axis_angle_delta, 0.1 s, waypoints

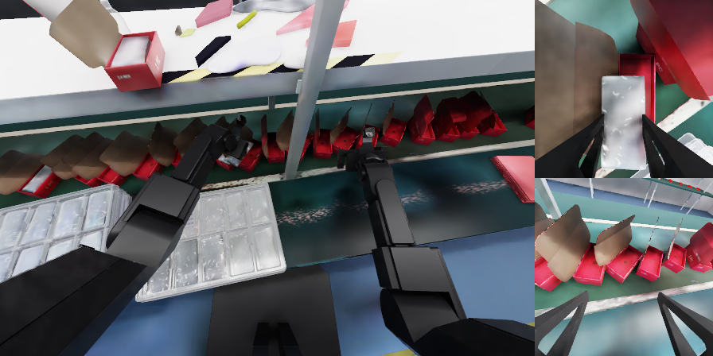R 612 -287 136, 85 -13 -51, -5 -98 18, 99. L 656 136 85, 39 -20 -90, -47 -88 0, 49. Base. Camera 218 25 639, 50 0 -87, 0 -100 0

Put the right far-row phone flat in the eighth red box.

left position: 1.5 -1.6 -0.8; rotation: -0.09 0.57 -0.82 1.8; gripper: 3.9
base: 0.0 0.0 0.0
